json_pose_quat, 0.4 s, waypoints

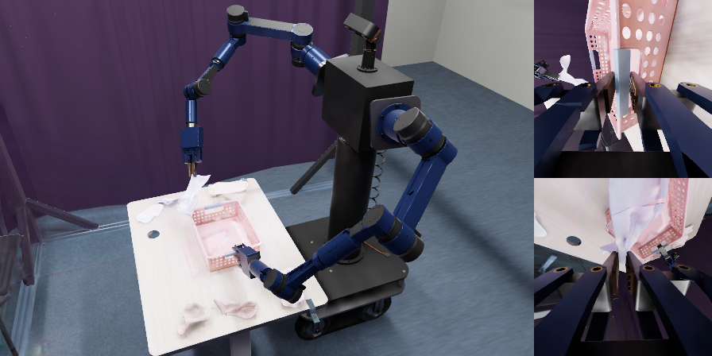R 575 -167 228, 19 62 -76, -79 55 26, 8. L 499 157 75, 9 -89 -45, -1 45 -89, 17. Camera 774 1242 1159, -28 -78 -56, -94 34 0
{"right": {"position": [0.575, -0.167, 0.228], "rotation": [0.230, -0.393, 0.851, 0.260], "gripper": 0.008}, "left": {"position": [0.499, 0.157, 0.075], "rotation": [0.034, -0.028, 0.850, -0.526], "gripper": 0.017}}

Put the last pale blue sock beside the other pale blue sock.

{"right": {"position": [0.590, -0.212, 0.232], "rotation": [0.242, -0.336, 0.873, 0.258], "gripper": 0.000}, "left": {"position": [0.500, 0.159, 0.076], "rotation": [0.031, -0.026, 0.848, -0.528], "gripper": 0.012}}
